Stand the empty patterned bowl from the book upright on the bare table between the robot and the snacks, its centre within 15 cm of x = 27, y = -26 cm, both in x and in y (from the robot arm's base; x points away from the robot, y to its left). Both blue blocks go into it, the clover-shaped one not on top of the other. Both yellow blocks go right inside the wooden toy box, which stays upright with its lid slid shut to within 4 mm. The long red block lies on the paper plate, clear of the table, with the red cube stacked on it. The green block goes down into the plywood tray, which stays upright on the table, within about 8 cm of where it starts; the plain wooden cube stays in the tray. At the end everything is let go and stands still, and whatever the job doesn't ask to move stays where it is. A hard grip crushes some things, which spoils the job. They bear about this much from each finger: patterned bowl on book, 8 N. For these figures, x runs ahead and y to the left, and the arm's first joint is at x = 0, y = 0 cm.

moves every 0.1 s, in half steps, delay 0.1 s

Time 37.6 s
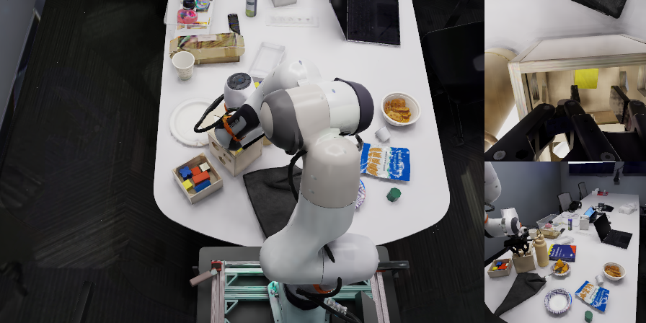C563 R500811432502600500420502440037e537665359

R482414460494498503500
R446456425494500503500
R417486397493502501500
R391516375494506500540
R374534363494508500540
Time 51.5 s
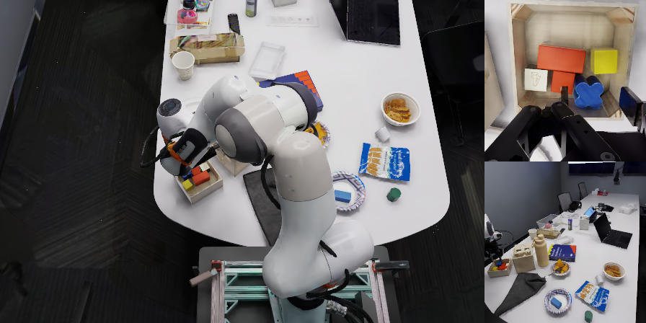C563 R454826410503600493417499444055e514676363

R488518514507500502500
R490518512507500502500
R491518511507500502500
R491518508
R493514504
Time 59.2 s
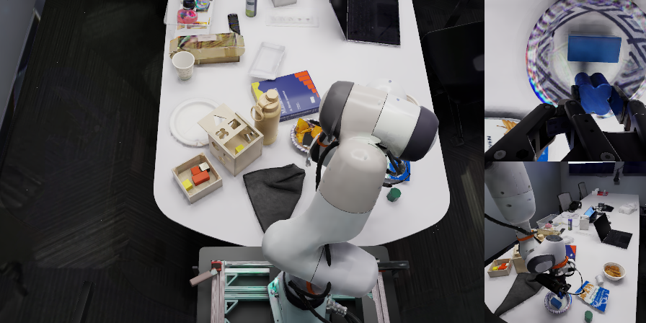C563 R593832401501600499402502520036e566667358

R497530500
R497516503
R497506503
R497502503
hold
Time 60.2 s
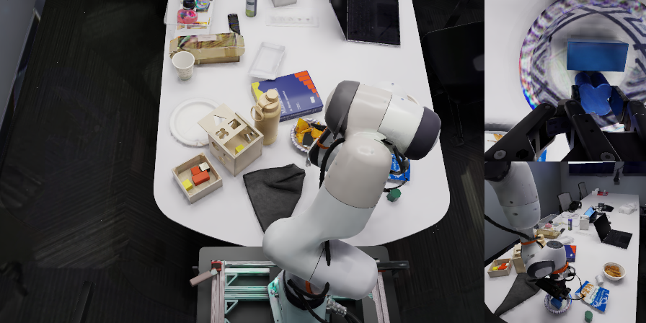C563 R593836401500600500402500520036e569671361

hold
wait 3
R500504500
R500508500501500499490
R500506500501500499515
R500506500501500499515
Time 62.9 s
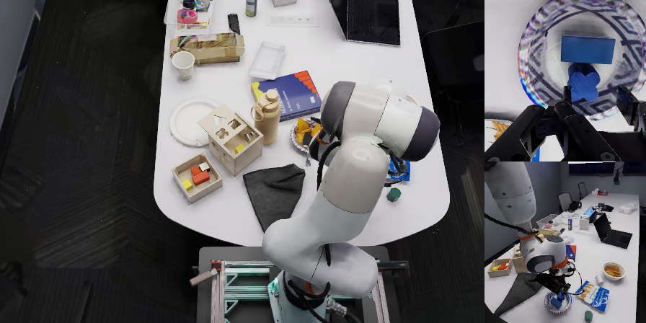C563 R588826402498600498401499513050e563664354

R335384455499426499500
R318420446497414497500
R312448446497406497500
R313468450497402497500
R318480454497400497500
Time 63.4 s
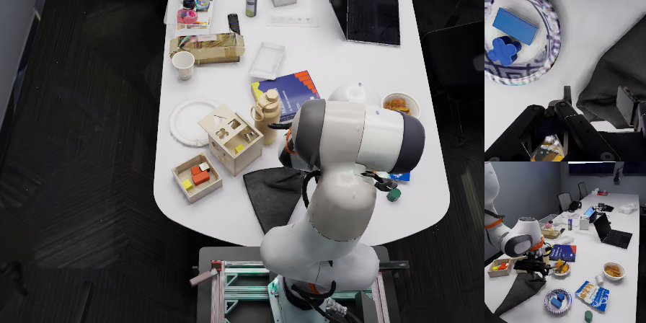C563 R554813398500600497408499461050e548653340

R321486464500400497500
R323488472500400497500
R324488479499400499500
R325490486497398497500
R325490497497398497500
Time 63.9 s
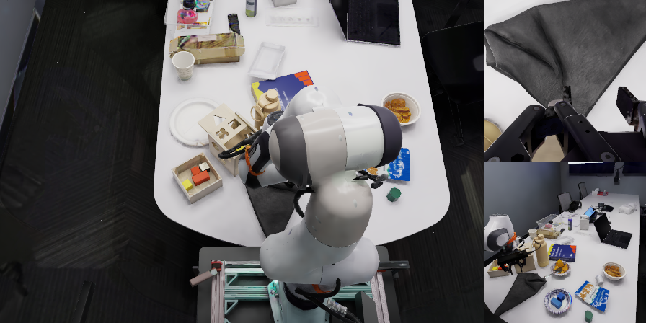C563 R518812393501600497449498414050e538652337

R323494510497398497500
R321500522496398498500
R321506531493398498500
R320514539492398500500
R319520546490400498500
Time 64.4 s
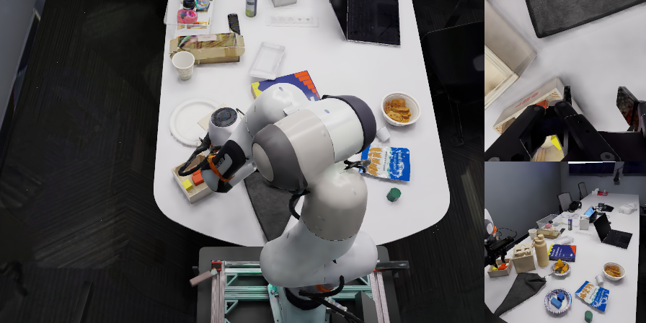C563 R484809395503600497512497401050e530655342

R333534547492410500500
R344544544492418500500
R380564538493438498500
R411578534494456497500
R445592524497474497500
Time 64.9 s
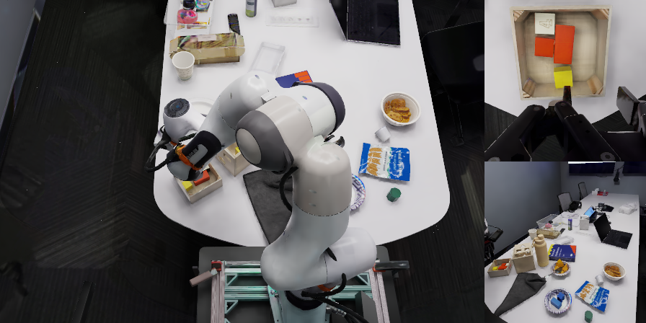C563 R457813400503600495556494417050e523665355

R470600520499486496500
R488586514502492496500
R495568510503496497500
R495542510506498497500
R497524511507498499500
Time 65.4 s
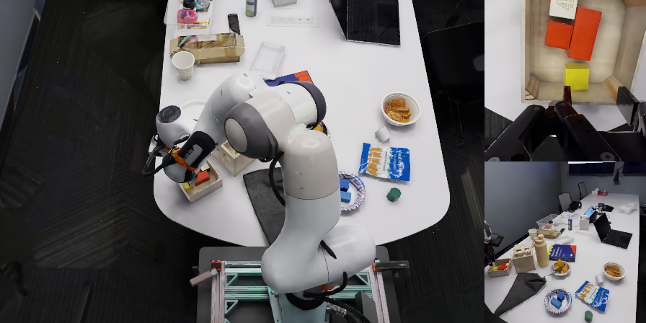C563 R455827400504600491560490421050e518674364

R495512513507500499500
R495508513507500499500
R497508511507500499500
R497508508507500499500
R497508506507500499500
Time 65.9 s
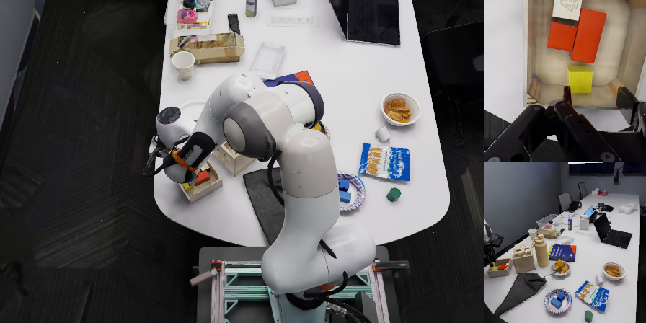C563 R454827402504600493561492421050e517675365

R497506503
R499504501
hold
hold
hold
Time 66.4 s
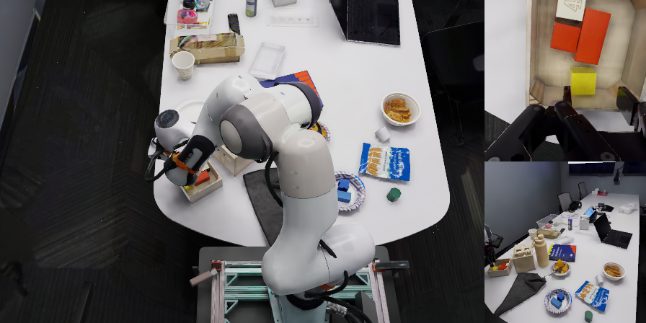C563 R454828402505600495561493421050e516676365

hold
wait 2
R500508506501500501491
R501516513503502503491
R501530513504502504493
R501542510505502506500
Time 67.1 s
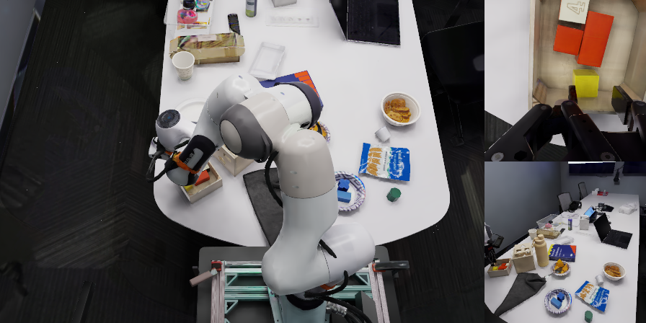C563 R454829403504600497560495420041e516677365

R498550504505500506500
R497552500505500506500
R496548498504500504500
R494540500
R494532500503500503500
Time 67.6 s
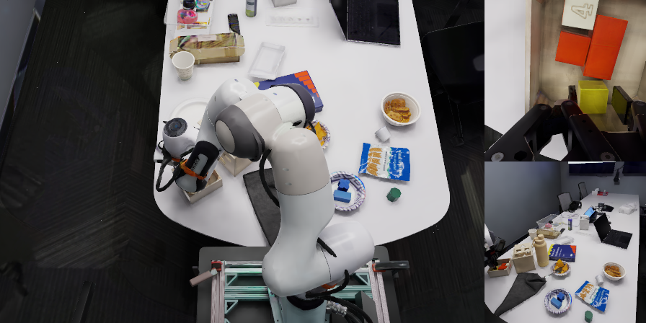C563 R454838404500600500560499420041e513681368

R496524498
R497516500
R499508501
R497504503
hold
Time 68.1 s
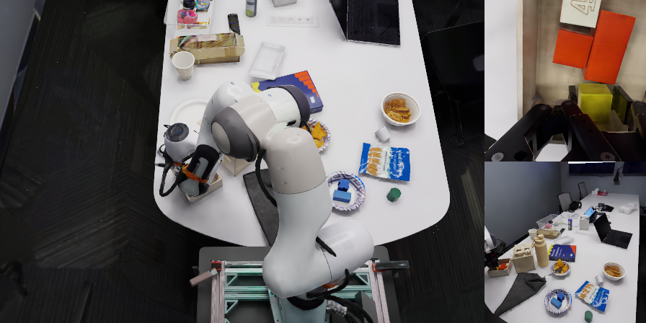C563 R454841403499600500561501420041e512684369

hold
hold
hold
hold
hold
hold
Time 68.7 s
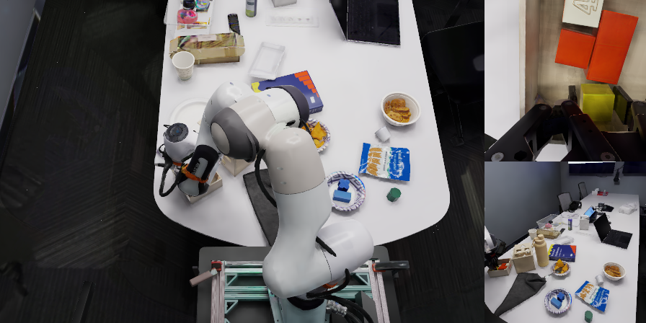C563 R454841403499600501560501420041e511684369

hold
R501498499500500500460
R503498497500500500460
R509488495499500499461
R514476492497500497470
R516448493495500494471
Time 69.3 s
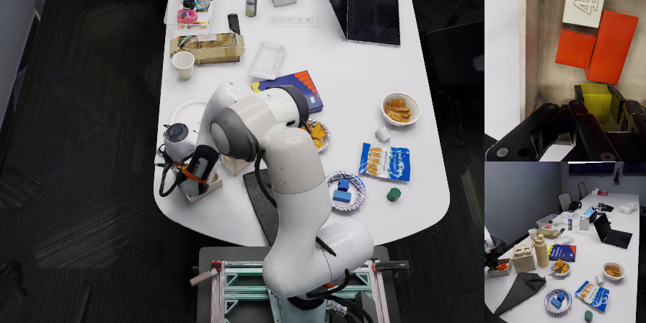C563 R454841403499600501560501420030e512683369

R516422493492500491471
R517396492489500488490
R520382489486500488490
R536370494489508491490
R554366499490518493490
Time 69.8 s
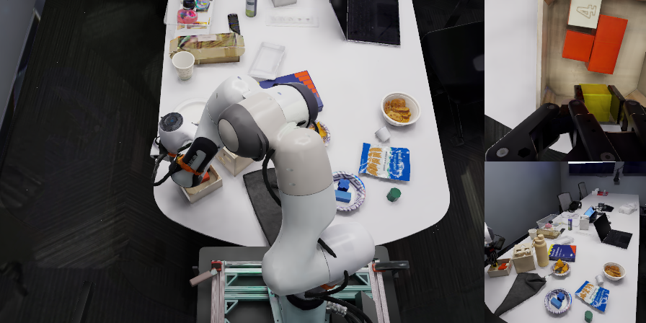C563 R453828406502600498558497419030e517676365

R586366513495550494490
R611368522497576494490
R624380527500598494490
R627390524502608496490
R625402523500612497490
